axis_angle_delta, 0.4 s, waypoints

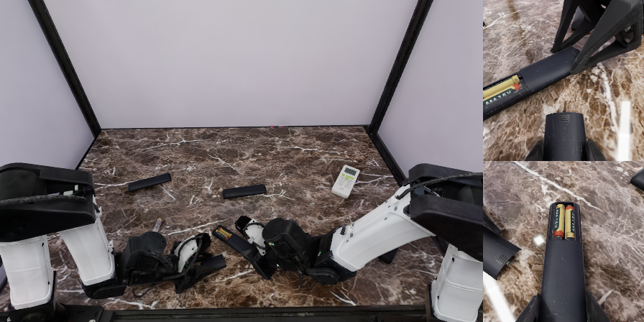R 182 -23 23, 46 62 -64, 82 -57 4, 37. L 146 76 12, 36 -81 -46, -92 -40 0, 36. Camera -174 -20 663, 73 3 -68, 4 -100 -1

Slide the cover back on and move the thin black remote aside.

right position: 0.6 -3.1 4.7; rotation: -0.64 0.06 0.77 31.7; gripper: 0.0
left position: 0.0 0.0 0.1; rotation: -0.33 -0.08 0.94 0.9; gripper: 3.1
